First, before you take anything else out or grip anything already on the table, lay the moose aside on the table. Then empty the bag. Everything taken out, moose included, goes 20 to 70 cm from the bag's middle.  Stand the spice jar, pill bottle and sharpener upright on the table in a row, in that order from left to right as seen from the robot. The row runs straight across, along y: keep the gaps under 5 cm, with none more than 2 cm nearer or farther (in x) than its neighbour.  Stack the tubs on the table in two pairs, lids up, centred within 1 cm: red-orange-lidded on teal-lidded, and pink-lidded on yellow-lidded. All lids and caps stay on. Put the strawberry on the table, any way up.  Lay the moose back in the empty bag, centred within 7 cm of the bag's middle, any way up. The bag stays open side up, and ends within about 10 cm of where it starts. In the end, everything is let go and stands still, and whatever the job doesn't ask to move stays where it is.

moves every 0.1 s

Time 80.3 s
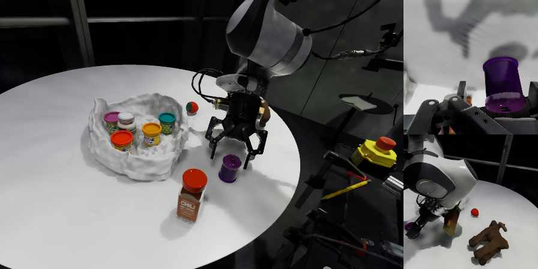C536 R529584333482577438596500471074e595434340

hold
R505488498
R509477496
R505462498
R502450499500500499500
R490449503505505496500
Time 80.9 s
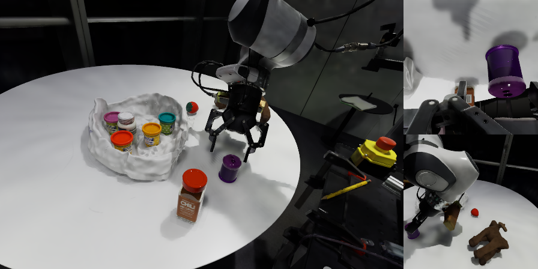C536 R528578335481577439595500470074e597430337

R480454507509510493500
R485467503508509494500
R479476504508509493500
R474483508509510493500
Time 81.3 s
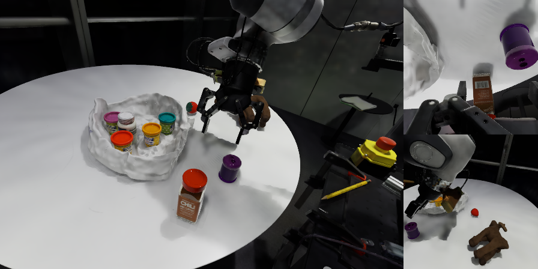C536 R521568337481582447592496461074e599425330

R470487512509510493500
R463487515510511493500
R459487518510512493500
R460489518510512493500
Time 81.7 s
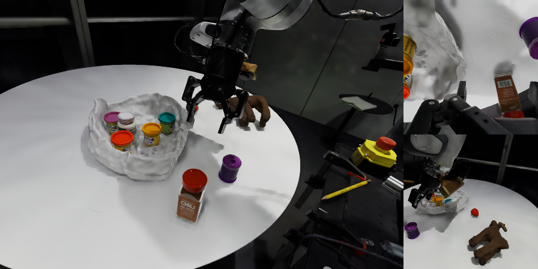C536 R510564341482589457587494451074e597425327

R458492519511513492500
R456496520511514491500
R464500516509512493500
R462503517510513492500
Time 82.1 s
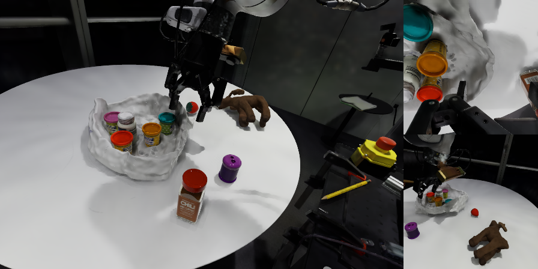C536 R499561346484594470579493439074e592427325

R460505519511515491500
R457507521513517490500
R453509520514518489500
R456514518514517490500
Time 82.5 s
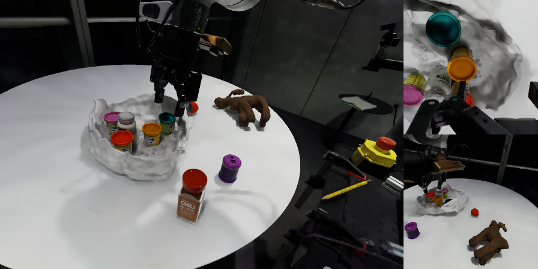C536 R488561351490598484567495426074e585431323

R461518516512515490500
R470519514509512491500
R479519513507509492500
R486518512506507493500
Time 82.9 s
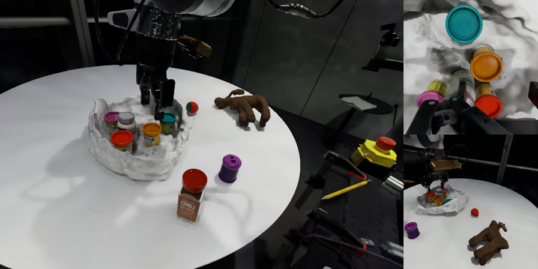C536 R479566354495600495557499418074e576438321

R491516510505506494500
R494513507504505494500
R496510504503504495500
R499507502502502496500
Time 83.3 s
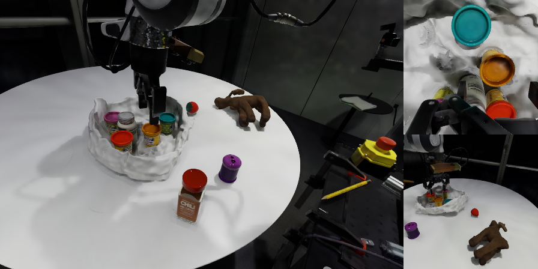C536 R477570356497600499553500415074e572442321

R503507500502501496500
R506506500501500497500
R507505500501500497500e499501500
R506504500
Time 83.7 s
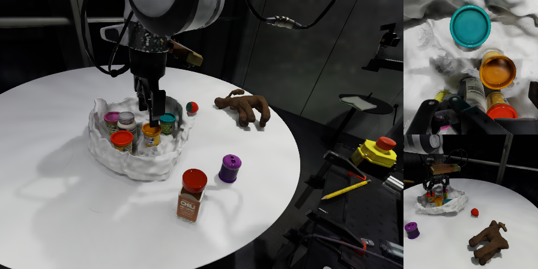C536 R477572356499600500552501415074e571443320

R506502500
R505502499
R504501499
R504501498
R504501498
R504501498
R504501499
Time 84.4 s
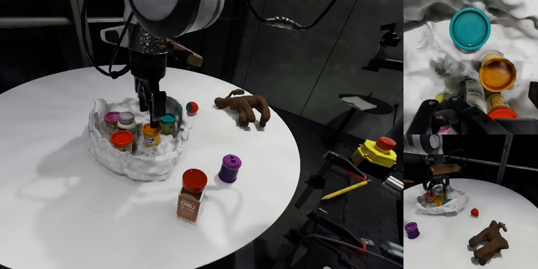C536 R478573356499600500552501415074e571443320

R504500499
R502499499
R502499500
hold
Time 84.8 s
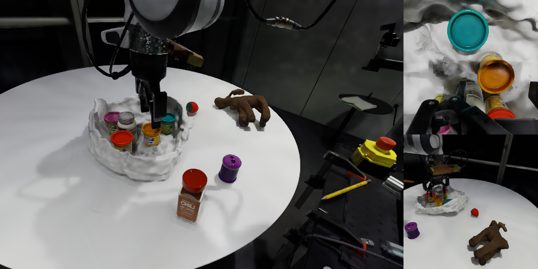C536 R478573356500600500552500415074e571443321

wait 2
R497509500
R493519501
R494527501
R494532502
R493526502
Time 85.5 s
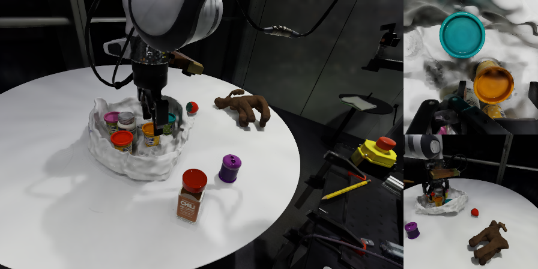C536 R480579355503600499552498415074e570445321

R493519503
R491511503501500503460
R490505504501500503460
R490502504501500503460
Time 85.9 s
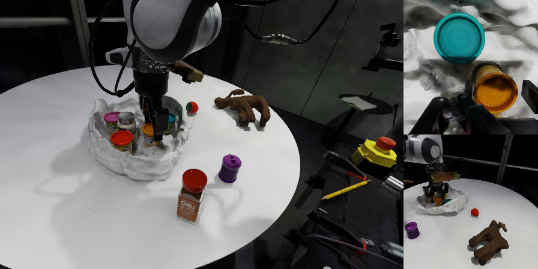C536 R480582355503600499552498415056e568447321

R490502504501500503460
R491503503501500503460
R491503503501500503460
R492503503501500502460
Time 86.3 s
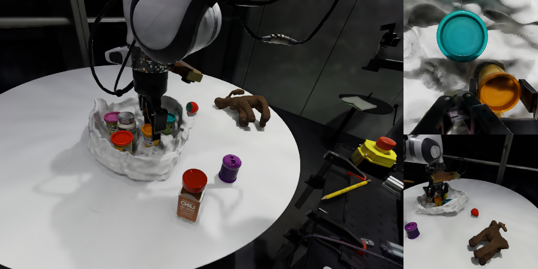C536 R479582355502600499552499415051e568447322

R493503502
R495503502
R497503501
R499503501
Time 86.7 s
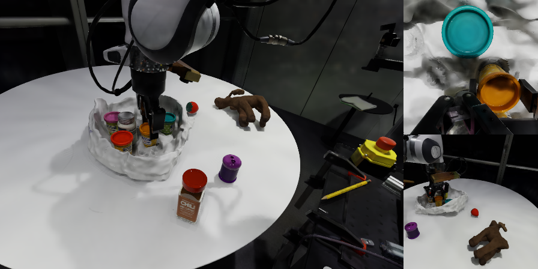C536 R478582356501600500552500415051e568447322

R506491498
R513480496
R524461495
R536443494
R553437496
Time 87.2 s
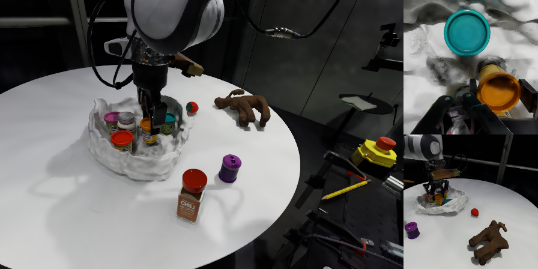C536 R479576356499600500552501415051e571443321

R550448495
R561454496
R566465495
R570471496499498498490
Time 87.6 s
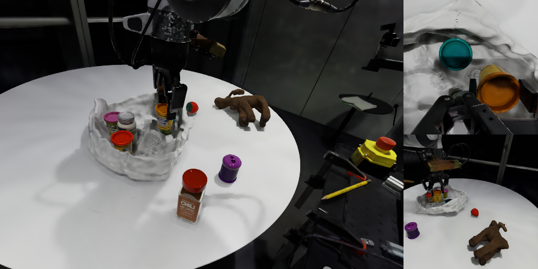C536 R490565356499600501551501414051e581433319

R567475496499498498490
R567478497
R566480496
R566482495500497500490
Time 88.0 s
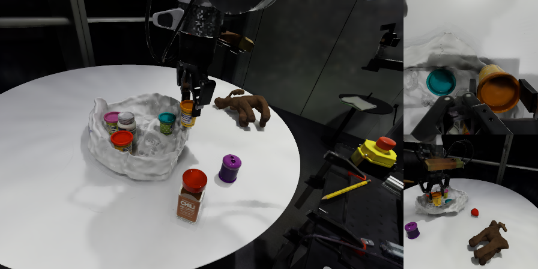C536 R505562357501600500550500413051e590425317

R567485496500497501490
R568489496500497501490
R564491497
R560502497
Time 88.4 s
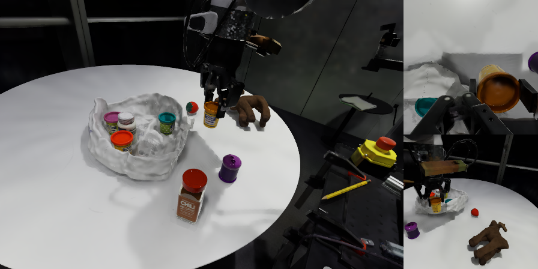C536 R520561358501600501550500414051e598421315

R555512497
R545514497
R535521496
R524522497
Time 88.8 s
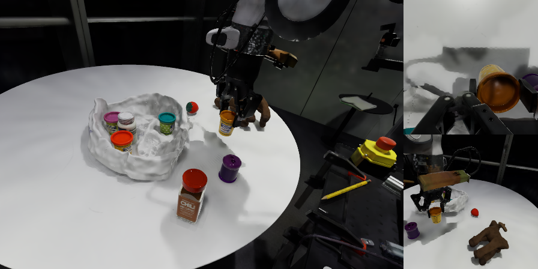C536 R530567358500600501551501414051e600420316

R517523497
R513517498
R511516498
R510513498
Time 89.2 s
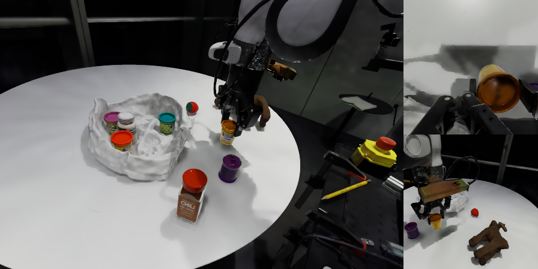C536 R532574358500600501551501414051e597422318

R510512498
R510510498
R510507498
R511504497
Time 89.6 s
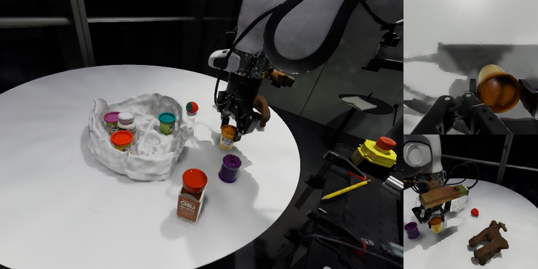C536 R532578358501600501552501414051e594424319

R512503496
R513502494
R514502493
R513501494
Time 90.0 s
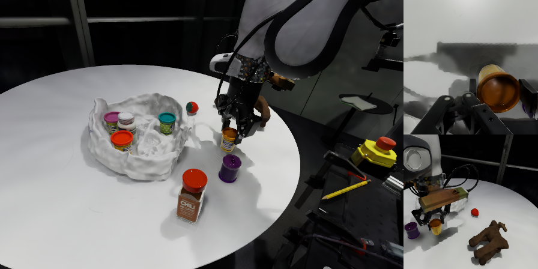C536 R533580357501600501552501414051e593424320

R512499495
R510497496
R509496496
R509496496
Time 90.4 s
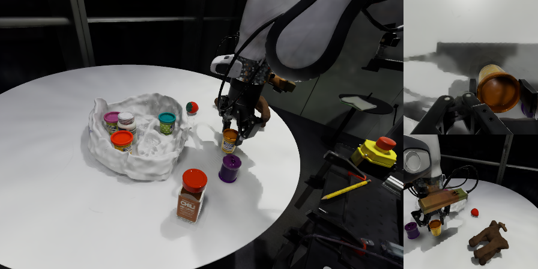C536 R534580357501600501552501414051e593424320

R509496496
R508495497
R507494498
R504494499
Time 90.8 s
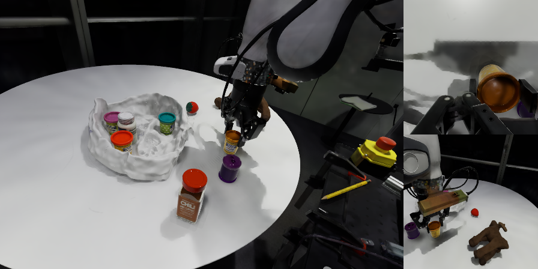C536 R536580356500600500552500415051e594424319

R502494499
R501496499
hold
hold
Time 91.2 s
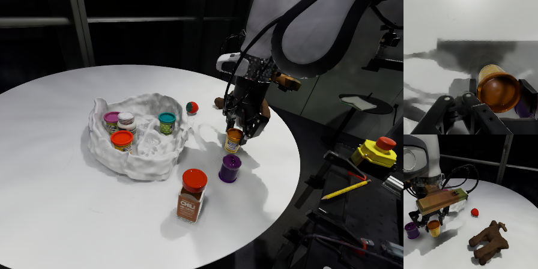C536 R536579356500600500553501415051e595423319

hold
R500502500
hold
hold
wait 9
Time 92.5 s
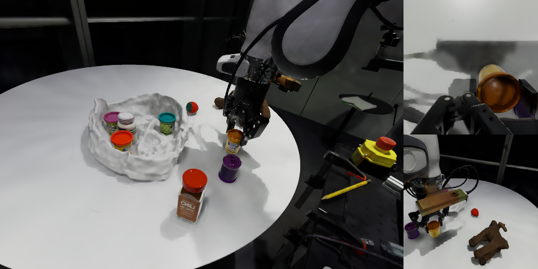C536 R536579356500600500552500415051e595423319

R498500501
R498500501
R498503504
R498506506
R499507505
R500507503
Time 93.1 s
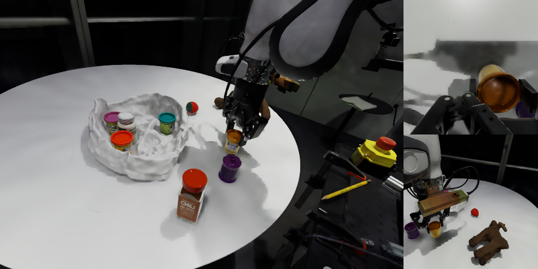C536 R536580357501600500552500415051e594424319

R500505502
R499504501
R499502502500500501526
R498501502500500501526
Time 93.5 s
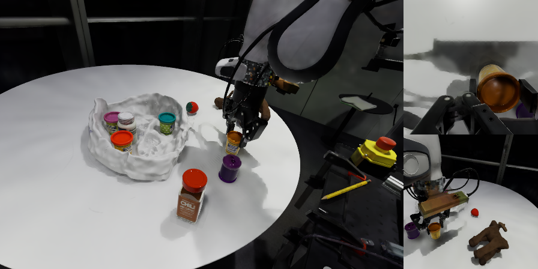C536 R537581357501600500552499415054e593424320

R498501502500500501526
R498501502500499501518
R499501501500499501509
hold
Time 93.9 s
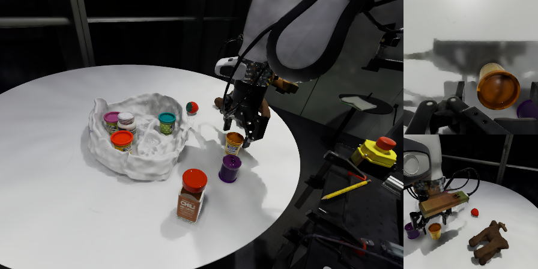C536 R537581357501600500552499415077e593424320

hold
hold
hold
hold
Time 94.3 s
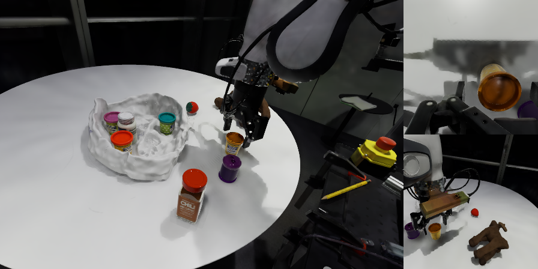C536 R536581357500600500553500415077e593424320

hold
hold
R504488497
R508477495
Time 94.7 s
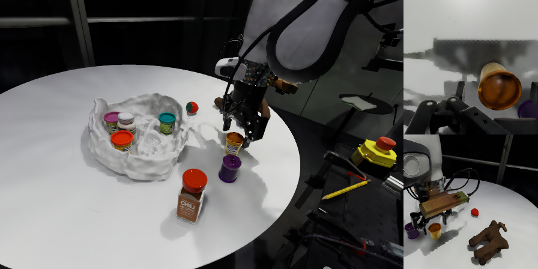C536 R536581357500600500553500415077e594424320

R497460498500500500493
R487446500500500499493
R476449503
R466457506
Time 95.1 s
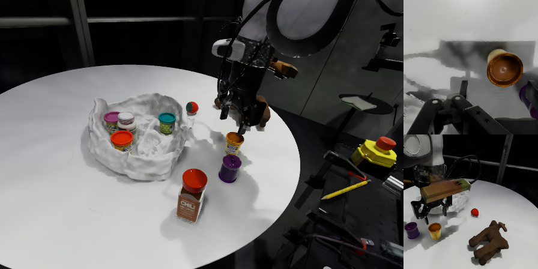C536 R530570359498600500553501415069e598421317

R461470508
R470483506500502497500
R468491508500502496500
R465496510500502496500
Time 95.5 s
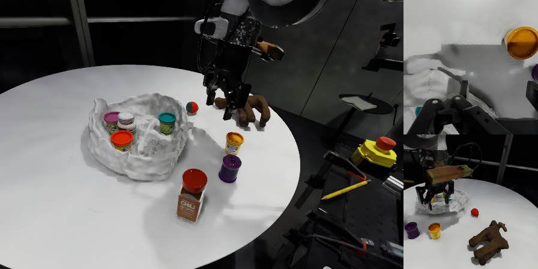C536 R520564361497600500554502416069e597421317

R459498512500502496500
R464499510500503496500
R462501511500503496500
R460503512500503495500
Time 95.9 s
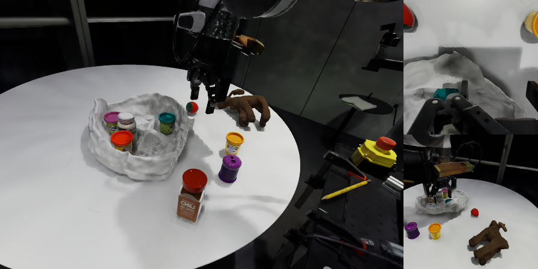C536 R509563365497600500554502416069e591425319

R456503513500503495500
R463503511500503496500
R463507512500502496500
R465509512500502496500
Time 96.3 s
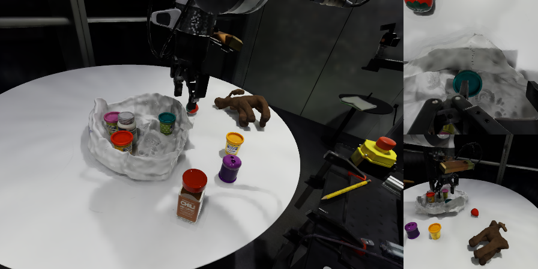C536 R498563368497600500554501416069e585430322

R466510512500503496500
R470508510500503496500
R476511508500503496500
R482511506501503496500
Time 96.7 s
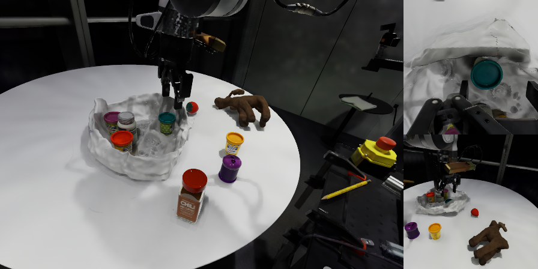C536 R489567371497600499555501416069e579437325

R487511504501503496500
R490510502501503496500
R493508502501503496500
R497507500500503496500
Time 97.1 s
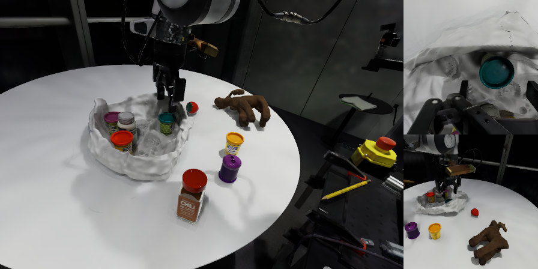C536 R485570372497600499554501416069e576441326

R502506499500503496500
R505505497500503496500
R506504497501503496500
R505501497501503497500
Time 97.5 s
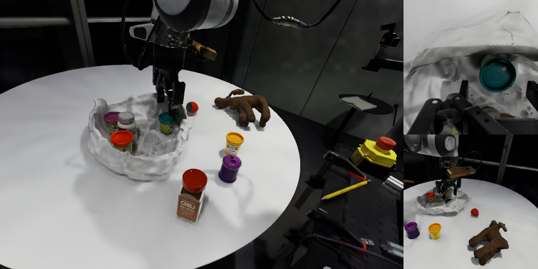C536 R486573372498600499554500416069e575442326

R504500497501503497500
R504499498501503497500
R504498498501503497500
R504498498501503497500
R504498498501503497500
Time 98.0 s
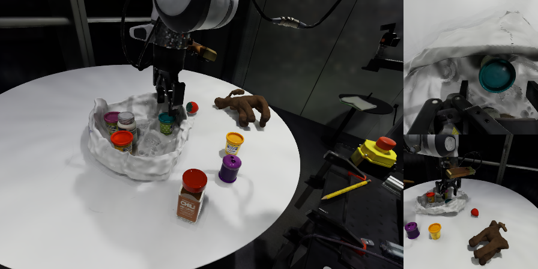C536 R486573372498600499553500415069e575442326

R504498498501502497500
R504498499
R503498501
R502497503
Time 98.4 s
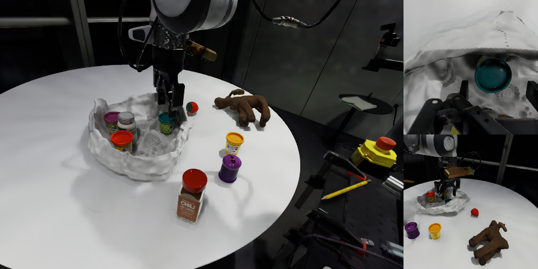C536 R486573371500600499552499415069e574442326

R501497503
R501497502
hold
hold
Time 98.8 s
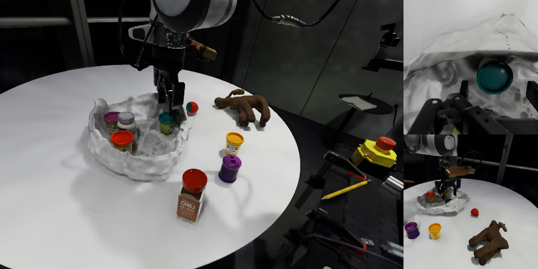C536 R486572372501600500552500415069e574442326

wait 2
R496510501
R492522504
R493530504
R493536504
R495532503
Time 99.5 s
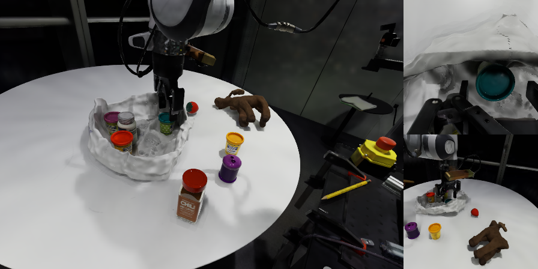C536 R487577371503600499552498415069e572445326

R495525502
R494516503501500503460
R493510503501500503460
R492507504501500503460
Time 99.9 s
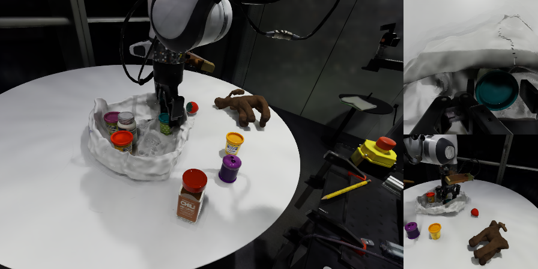C536 R488581371503600499552497415053e571447327

R492507503501500503460
R493507503501500503460
R493507503501500503460
R494507503501500503460
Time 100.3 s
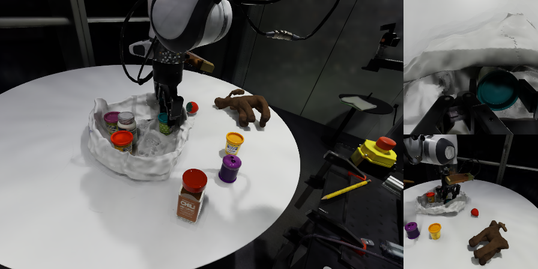C536 R487581372502600500552499415051e571447327

R496507502
R497507501
R499507500
R500507500
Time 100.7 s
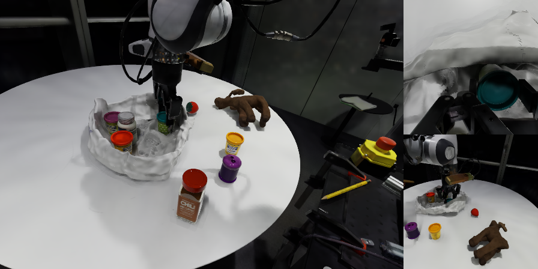C536 R486581372500600500552500415051e571447327

R506496497
R511484494
R514464492
R517444491
R516428492499506500490
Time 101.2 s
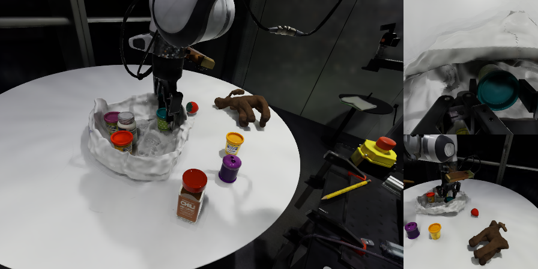C536 R485576372499600501552502414051e573444326

R516419492498512499490
R521426493498517498490
R524436494498520497490
R532460497498522497490
